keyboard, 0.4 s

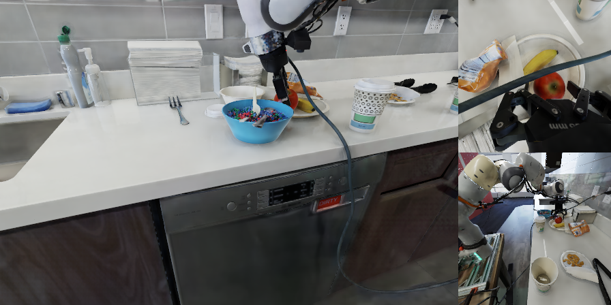R 184 205 696, 41 90 14, -17 23 -96, 88. Camera 248, 0 50 87, 100 0 0

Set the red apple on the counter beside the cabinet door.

-
